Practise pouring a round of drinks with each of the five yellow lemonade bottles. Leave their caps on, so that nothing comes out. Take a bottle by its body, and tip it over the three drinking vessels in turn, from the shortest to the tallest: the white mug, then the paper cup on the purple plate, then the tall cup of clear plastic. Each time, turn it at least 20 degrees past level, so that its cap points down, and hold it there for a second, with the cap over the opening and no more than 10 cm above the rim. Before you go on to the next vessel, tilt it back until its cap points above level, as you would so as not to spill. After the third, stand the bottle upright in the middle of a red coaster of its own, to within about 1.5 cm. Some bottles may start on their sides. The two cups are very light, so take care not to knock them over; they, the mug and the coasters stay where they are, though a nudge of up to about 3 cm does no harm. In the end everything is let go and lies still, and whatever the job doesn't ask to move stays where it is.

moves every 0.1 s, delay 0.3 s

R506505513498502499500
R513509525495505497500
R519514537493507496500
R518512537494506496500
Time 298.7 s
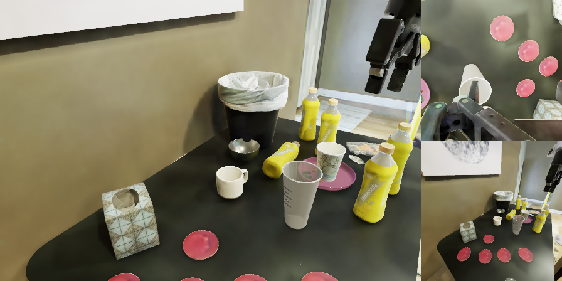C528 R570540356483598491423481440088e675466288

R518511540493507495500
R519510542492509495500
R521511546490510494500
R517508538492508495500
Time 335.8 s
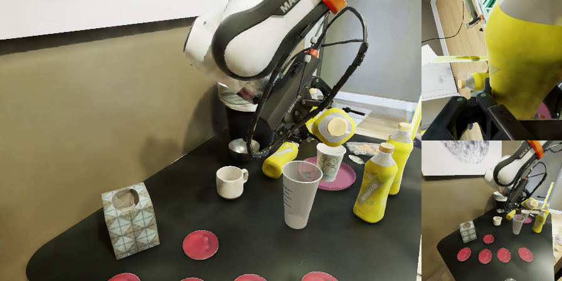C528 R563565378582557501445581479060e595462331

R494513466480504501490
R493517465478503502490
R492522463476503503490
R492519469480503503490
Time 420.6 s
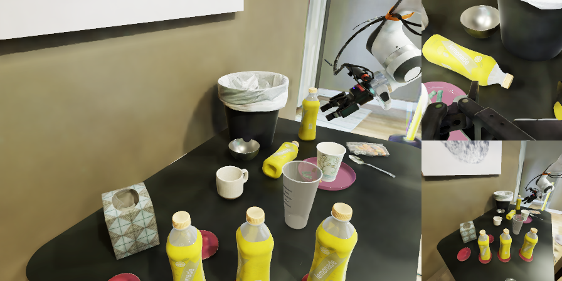C528 R598601482418556511515502599088e635485386

R527510531500506502500
R527510534500506502500
R526509536500506502500
R523508531500505502500
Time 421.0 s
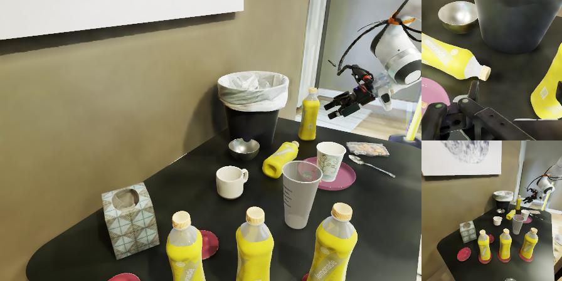C528 R604603491418555518521500598088e637491390

R520508528499503502500
R517507524
R515505521
R513504517
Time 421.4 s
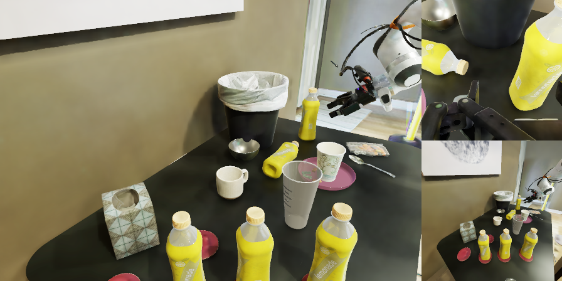C528 R610606501419554523527499596088e639497393

R512503512
R512502508
R512502506
R512501504
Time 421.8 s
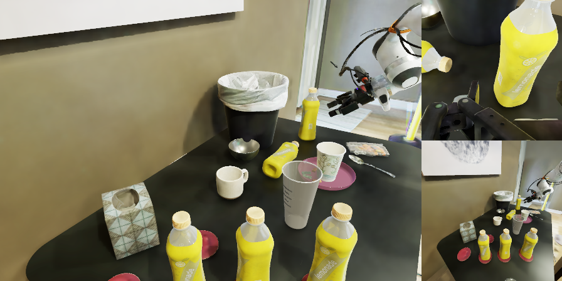C528 R613607508419554526529498596088e641504396

R512502504
R511502502498498501500
R510501499498498501500
R509501496498498501500
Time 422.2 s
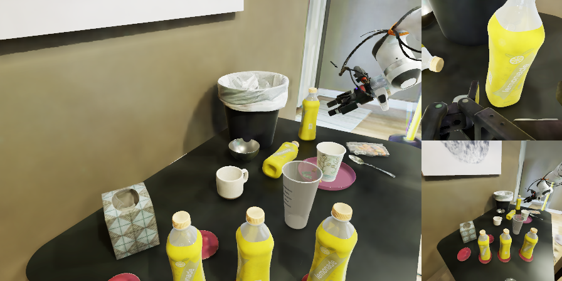C528 R614608512419553526530498595088e642508397

R508500494497498501500
R507499493497498501500
R507498493497498501500
R507499493
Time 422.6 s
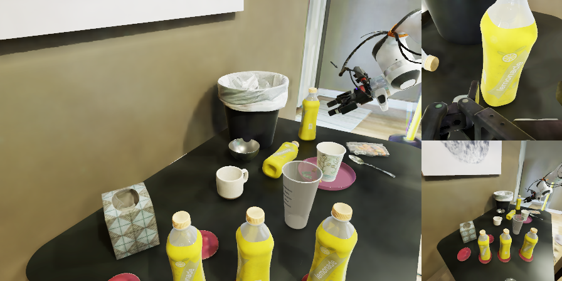C528 R615609514419553527530498595088e643510398

R506500495
R503501496
R500501498
hold
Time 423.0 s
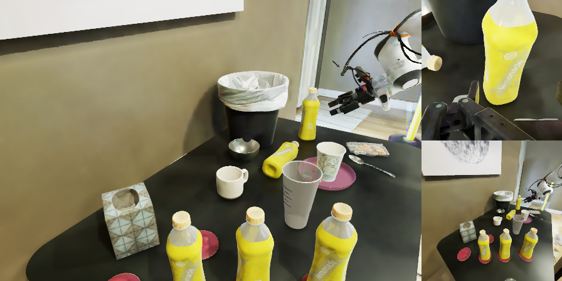C528 R616608513418552525529500596088e644511398

hold
hold
hold
hold
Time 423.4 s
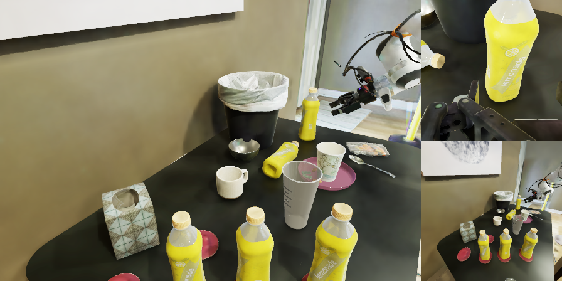C528 R617608512418552524528501596088e644511398

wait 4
R489508504
R476515508
R469519511
R463523515
R461524517
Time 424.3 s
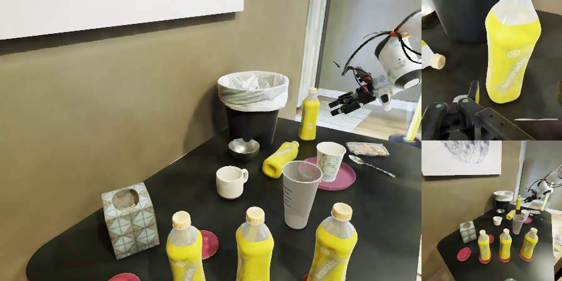C528 R615609512418552523528501596088e643511398

R467521518502502501500
R472518518502503502500
R480513517502503502500
R485509516502504502500
